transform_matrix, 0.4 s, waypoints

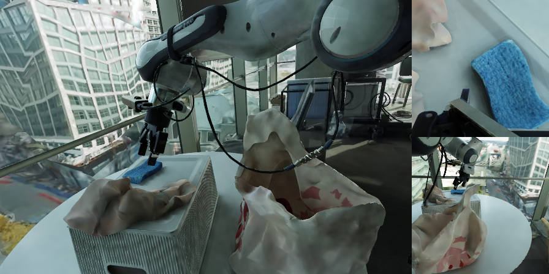R 781 265 201, 2 47 -88, 100 -3 1, 89. Camera 168 424 470, 80 -50 -34, -56 -82 -11
matrix: 0.023 0.999 0.025 0.781 0.883 -0.032 0.468 0.265 0.469 0.011 -0.883 0.201; gripper: 0.089

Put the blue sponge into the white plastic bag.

matrix: 0.022 0.999 0.048 0.790 0.886 -0.042 0.463 0.271 0.464 0.032 -0.885 0.175
